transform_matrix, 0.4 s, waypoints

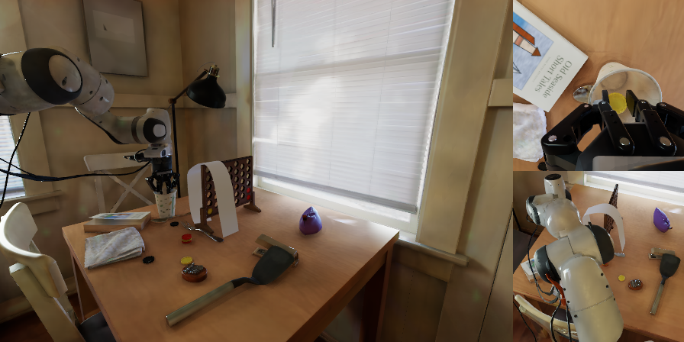R 617 445 91, -1 -2 -100, 100 0 -1, 31. Camera 184 -509 429, 69 69 -23, 70 -71 0
matrix: 0.004 1.000 -0.012 0.617 1.000 -0.005 -0.020 0.445 -0.020 -0.012 -1.000 0.091; gripper: 0.031

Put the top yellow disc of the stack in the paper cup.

matrix: 0.012 1.000 -0.006 0.621 1.000 -0.012 -0.007 0.451 -0.007 -0.006 -1.000 0.089; gripper: 0.046
